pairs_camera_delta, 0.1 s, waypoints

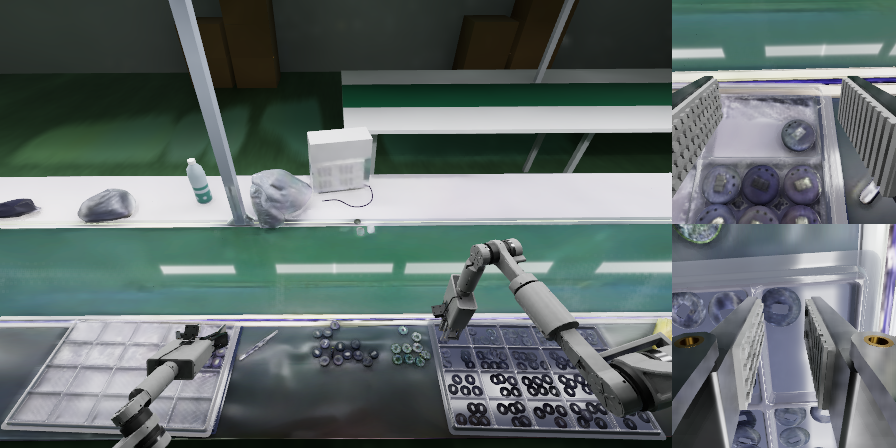R 303 301 891, 0 73 68, 8 -68 73, 21. L -332 280 846, 3 -8 100, 100 1 -3, 59. Base. Camera 875, 0 -74 -68

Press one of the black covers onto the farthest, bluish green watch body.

R: position x=+9 y=+2 z=-3 rotation rx=+0.0 ry=-2.4 rz=-2.2 grip=-1 | L: position x=+1 y=-1 z=+0 rotation rx=+0.0 ry=-0.1 rz=+0.1 grip=+2 | base forward=+0 left=+0 turn_left=+0.0
